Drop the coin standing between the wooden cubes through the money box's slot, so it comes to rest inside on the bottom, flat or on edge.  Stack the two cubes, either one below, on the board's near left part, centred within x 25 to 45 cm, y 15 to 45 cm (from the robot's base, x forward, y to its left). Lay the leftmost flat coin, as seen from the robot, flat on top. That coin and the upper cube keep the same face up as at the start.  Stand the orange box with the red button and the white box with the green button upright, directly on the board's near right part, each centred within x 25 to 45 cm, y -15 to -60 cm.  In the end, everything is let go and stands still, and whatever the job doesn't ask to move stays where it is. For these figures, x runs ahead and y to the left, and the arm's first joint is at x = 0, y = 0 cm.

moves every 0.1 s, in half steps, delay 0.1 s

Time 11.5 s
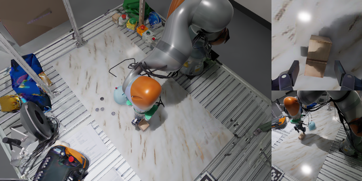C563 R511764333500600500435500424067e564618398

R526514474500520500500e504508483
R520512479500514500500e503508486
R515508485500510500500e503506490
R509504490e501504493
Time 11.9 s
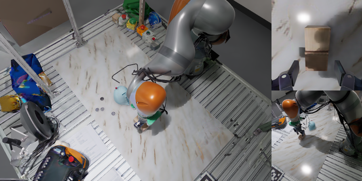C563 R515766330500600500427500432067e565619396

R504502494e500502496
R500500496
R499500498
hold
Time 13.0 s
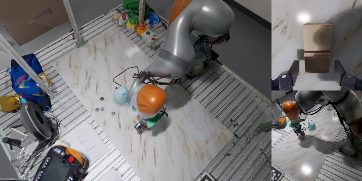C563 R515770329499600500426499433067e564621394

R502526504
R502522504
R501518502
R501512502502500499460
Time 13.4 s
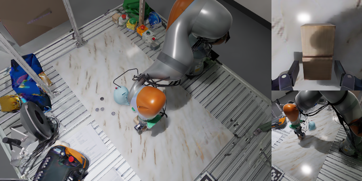C563 R515774329500600500426500433067e563623393

R501504502502500499460
R498500501500500500460
R498498501500500500460
R499498503500500500460
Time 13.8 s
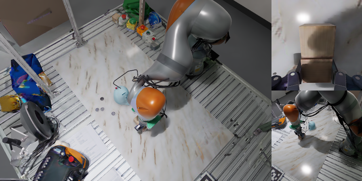C563 R515775329500600500426500433049e563623392

R499498503500500500460
R498490501500500500460
R498480501
R509462501498488501490
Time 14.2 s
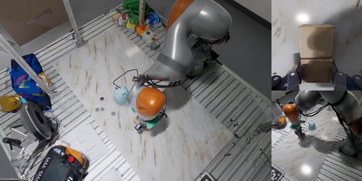C563 R516774329500600501426501433049e563623393

R519450503498474501490
R533444506500470500490
R539444506500470500490
R524464501498482501490
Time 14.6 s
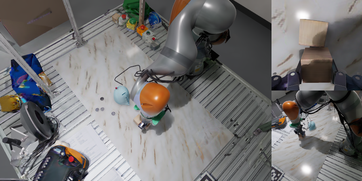C563 R520766331500600501439501421049e566618397

R509484496
hold
hold
hold
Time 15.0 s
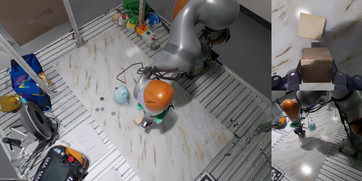C563 R522763331500600500442500418049e568615399

R522504500500496500490e509496501
R571516505500488500490e533484502
R632530517500480500490e562472505
R672538535502474499490e581464512
R676536556502474499490e584464520
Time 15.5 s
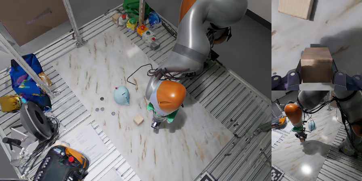C563 R539767333499600500451499413049e575612400

R646530561502478499490e573468524
R594518550502486499490e547478520
R538506525e520490511
R507500506
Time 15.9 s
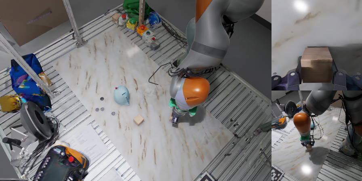C563 R564773343500600501463501407049e587607403

hold
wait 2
R500504500
R500510500
R501514502
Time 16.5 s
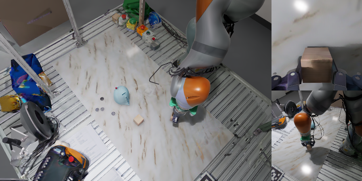C563 R564773342500600500463500407049e587607403

R502514504
R502510504
R502506504
R502504504500500500519
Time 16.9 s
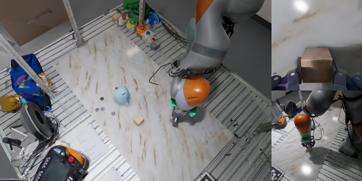C563 R564774342500600500463500407049e587608402

R502502504500500500519
R502498504500500500519
R501494502500500500515
R500468500
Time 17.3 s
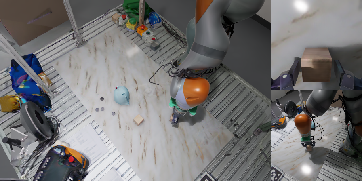C563 R564774343500600500463500407067e587607403

R499444498
R490446491498516501500
R484460492498530501500
R487482495498520501500
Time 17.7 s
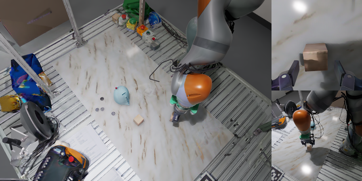C563 R563766343500600501456501410067e589605407

R494492496
hold
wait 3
R477500492500504500500e491504493
R420500474500514500500e462520475
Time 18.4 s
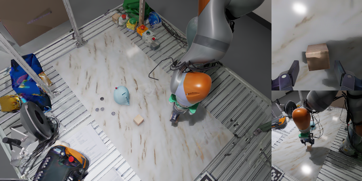C563 R562765342500600500450500413067e588605407

R344502462500526500500e424538457
R290508467500534500500e393554455
R270514488500536500500e379562463
R294518509500532500500e388560479
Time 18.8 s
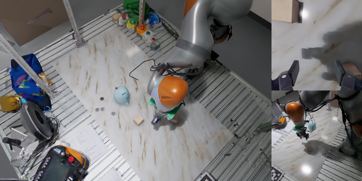C563 R531764336500600500436500423067e576611402

R360516516500522500500e423544491
R442512511502510499500e464522495
R490506502
R503504497
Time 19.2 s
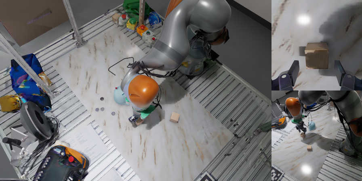C563 R507766338500600500426500433067e562618399

hold
hold
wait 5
R499512503500504500500
R499524503500510500500
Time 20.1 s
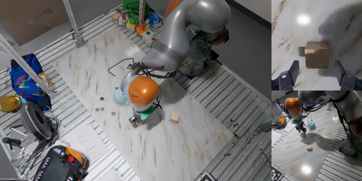C563 R507766337500600500426500433067e562619399

R502524504500508500500
R502526504
R501528502
R502524504
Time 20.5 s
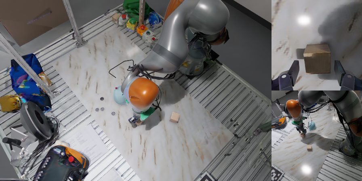C563 R507771338499600500424500436067e561620398

R502520504
R501518502
R501512502500502500460
R501506502500502500460
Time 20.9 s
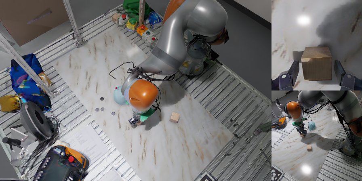C563 R508775338500600500423500436067e560622396

R501500502500500500460
R501500502500500500460
R501500502500500500460
R501500502500500500460
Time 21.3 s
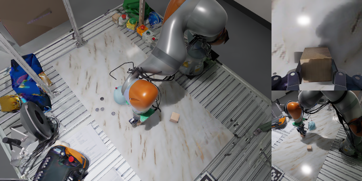C563 R508775338499600500423500436049e560622396

R501490502500500500460
R501482502
R515454500500486500490
R532430500500472500490
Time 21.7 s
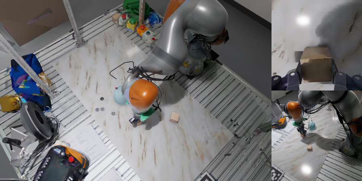C563 R509772339500600501426501433049e562619398

R548416496498466501490
R557416496498464501490
R537446496498478501490
R512476493496494502490
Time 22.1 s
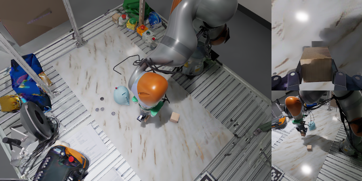C563 R518758339500600501442501419049e567613404

R500496500
hold
R499496498
R499496498
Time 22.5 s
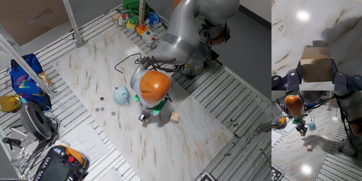C563 R518758339500600500442500419049e568612405

hold
hold
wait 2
R529502497500496500490e514496498
R600504491502484499490e550480501
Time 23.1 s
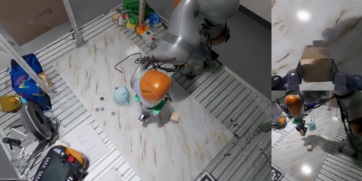C563 R519758339500600500442500419049e570611406

R679508494502472499490e588464509
R720510509500466500490e608456525
R701510532500468500490e599460537
R634504536500478500490e566472534
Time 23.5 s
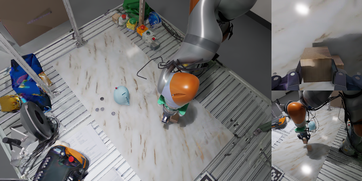C563 R557760340500600500460500408049e584605408

R556500520500492500490e528488517
R509498505
hold
hold
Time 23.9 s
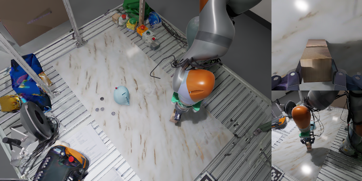C563 R564760342500600500464500407049e590603411

hold
R498506501
R500510500
R501514502
R502514504
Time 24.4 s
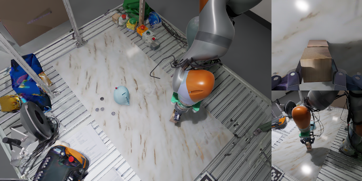C563 R564761342500600499464499407049e590603411

R502510504
R502506504
R501504502503500501519
R501504502503500501519
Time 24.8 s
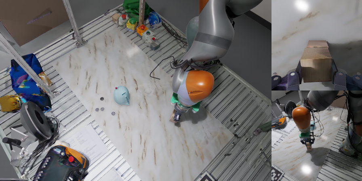C563 R564762342500600500463500407049e590603410

R500498500500498500519
R498494501500500500515
R498468501
R500442500
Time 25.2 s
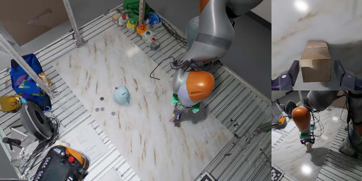C563 R564761343500600501464501407067e590603411

R491444493498484501472
R484460492498470501472
R488482496498482501473
R495492498498496501488
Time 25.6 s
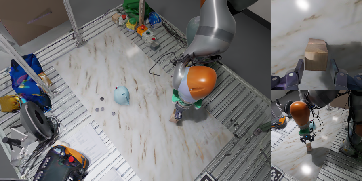C563 R563753343500600501475501403045e591601415

hold
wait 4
R494500496e497502497
R477502490500496500500e488506487
R451508481500490500500e477514475
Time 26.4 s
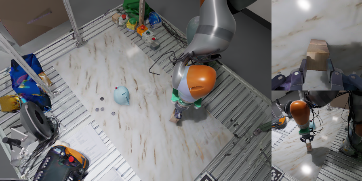C563 R561752342500600500478500402040e589602414

R426514476502488499500e463522461
R401520474502486499500e449530454
R377528475500484500500e436538450
R361536481500484500500e426544450
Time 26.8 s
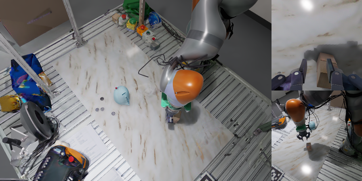C563 R546754337500600500489500401040e583606409

R347542491502482499500e416552452
R337548502502480499500e407560458
R333554514502482499500e402566467
R334556527502482499500e401568475
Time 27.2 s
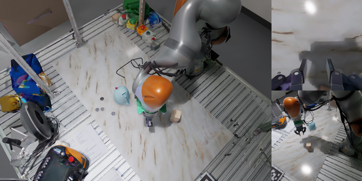C563 R512762335500600500508500400040e565617401

R339558540502480499500e403570485
R347560549502482499500e407570495
R363558556502484499500e416566502
R385554556500486500500e428560508
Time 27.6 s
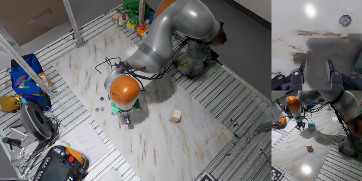C563 R485771341500600500523500403040e549628399

R406546551500490500500e442550511
R432536541502494499500e455540507
R460524525e474528504
R485514511e487512501
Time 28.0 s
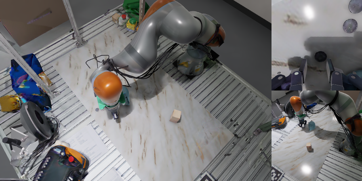C563 R469778350500600500530500405040e539636400

R497506503
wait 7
R500502500
R500506500
R500508500
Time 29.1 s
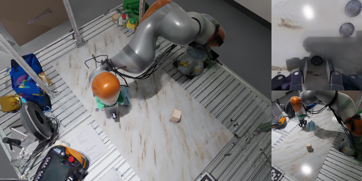C563 R467779351500600501530501405040e537638400

R500510500
R500508500498498501494
R500506500500498500494
R501504502500500500492
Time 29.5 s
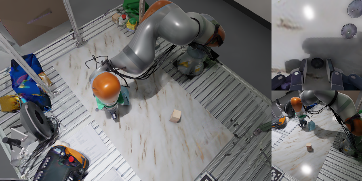C563 R467780350500600500531500405035e537639400

R501504502
R501504502500500500494
R501504502
R501504502500500500494
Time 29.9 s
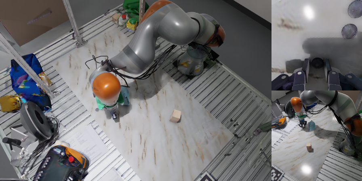C563 R467780350500600500531500405030e537638400

R502504504
R502504504500502500471
R502502504502502499473
R500502504502500499474
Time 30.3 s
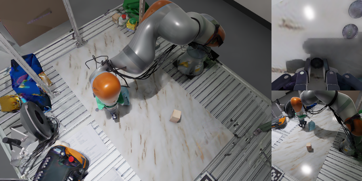C563 R467780350499600500531500405025e537638400

R500506506502500499476
R500506504500500500476
R499504503500502500476
R499504503
R500502504
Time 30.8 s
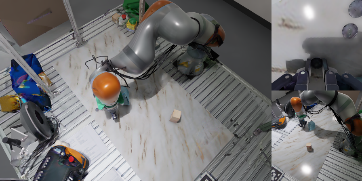C563 R467780350500600500531500405024e537638400

R500500500
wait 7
R500488500
R500476500500498500490
R512454497
R523438493
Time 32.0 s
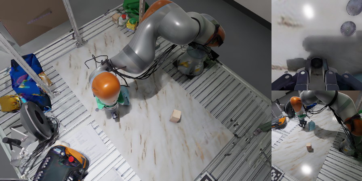C563 R468778351501600501531501405024e538637401

R537430491
R545430493
R528454495
R509478494
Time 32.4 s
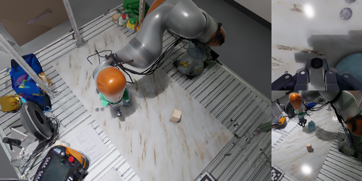C563 R475767350500600501531501405024e544629403

R501496497
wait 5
R520494490e513490499
R574482465e544470491
R645468437e585444487
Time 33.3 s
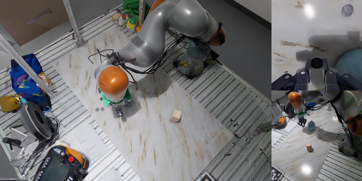C563 R481765347500600501530501405024e551624403

R709456425e621424494
R749452439e641416512
R766454469e647416533
R758462503e639424554
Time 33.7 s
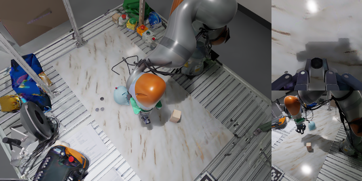C563 R521759337500600501529501404024e569613403

R724470530e615438565
R669480539e584456563
R603488529e550474544
R542494513e522488521
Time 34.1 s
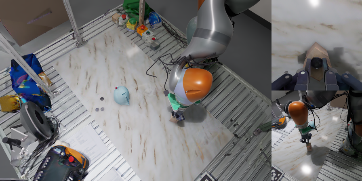C563 R563754342500600501531501405024e590602413

R508496503
hold
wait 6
R500504500
R500506500
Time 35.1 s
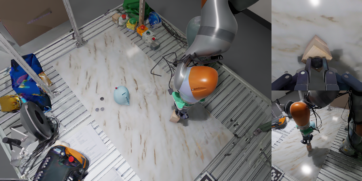C563 R564754342500600500531500405024e592601415

R500510500
R501512502
R502510504
R501506502
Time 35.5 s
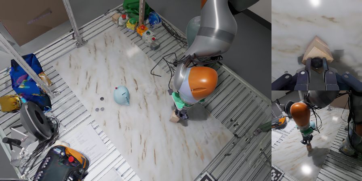C563 R564755342500600500531500405024e592601414

R501504502502502499516
R501504502500502500516
R500500500500500500516
R501496502500500500511
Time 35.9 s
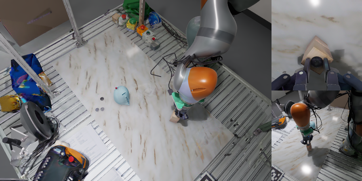C563 R564755342500600500531500405034e592601414

R499482498500500500519
R499472498500500500520
R495460509500514500540
R495452524498530501536
